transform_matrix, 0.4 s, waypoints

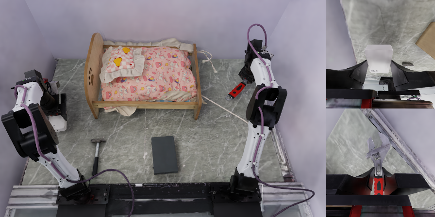R 526 -439 94, 38 -40 -83, -72 -70 1, 24. L 311 452 86, 18 3 -98, 17 -99 0, 70. Camera -173 19 969, 52 -3 -86, -2 -100 3
right matrix: 0.585 -0.716 0.382 0.526 -0.595 -0.698 -0.397 -0.439 0.551 0.005 -0.835 0.094; gripper: 0.024
left matrix: 0.969 0.169 0.180 0.311 0.166 -0.986 0.029 0.452 0.182 0.002 -0.983 0.086; gripper: 0.070

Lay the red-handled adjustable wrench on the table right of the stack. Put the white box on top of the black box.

right matrix: 0.592 -0.717 0.369 0.527 -0.598 -0.697 -0.395 -0.440 0.541 0.013 -0.841 0.087; gripper: 0.000
left gripper: 0.052
